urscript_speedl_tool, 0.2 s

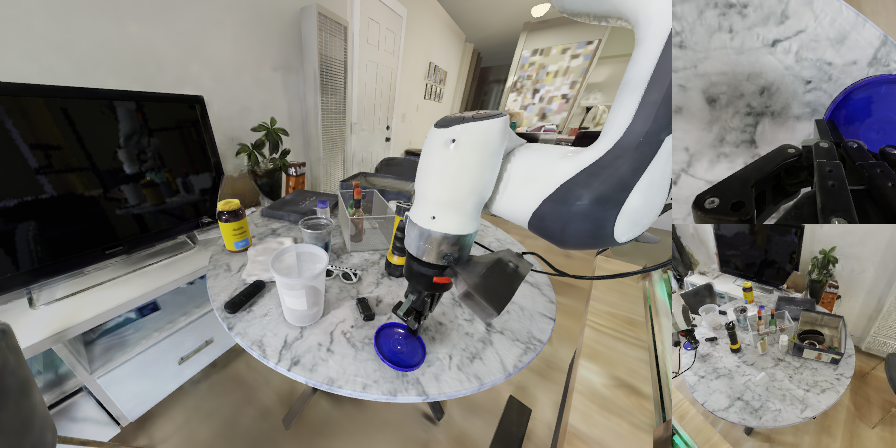R 143 344 263, -1 100 -2, -79 -2 -62, 3. Camera 391, 0 45 89, 100 0 0

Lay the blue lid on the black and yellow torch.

speedl(in_tool([-0.040, -0.060, -0.264, 0.00, 0.02, 0.01]), a=5)
rq_move(255)
